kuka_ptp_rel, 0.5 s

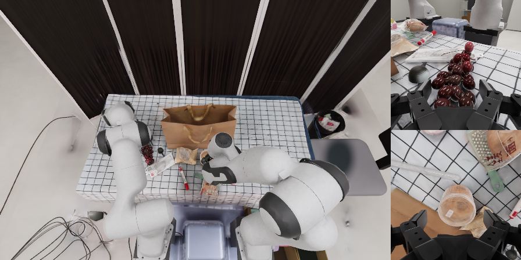R joints 17 -8 17 -163 2 168 128, 351 -30 130, 20 9 -98, -62 78 -5, 85. L joints 17 65 7 -71 -17 66 130, 432 368 24, -78 -52 -34, -56 83 0, 72. Camera -95 27 1182, 50 3 -86, 4 -100 -1

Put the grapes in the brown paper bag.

L: PTP_REL {A1 -0.11, A2 -1.62, A3 0.14, A4 -0.89, A5 0.04, A6 -0.69, A7 -0.13}
L: GRIP(28.5)
